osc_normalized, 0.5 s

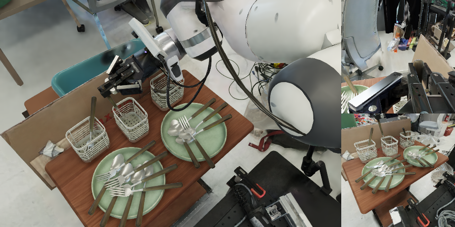R 707 90 222, 13 96 -25, 99 -14 -2, 15. Camera 236 252 822, 42 -35 -84, -64 -77 0

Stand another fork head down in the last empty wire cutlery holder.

[0.003, -0.009, -0.105, 0.000, 0.000, 0.000, 1.00]
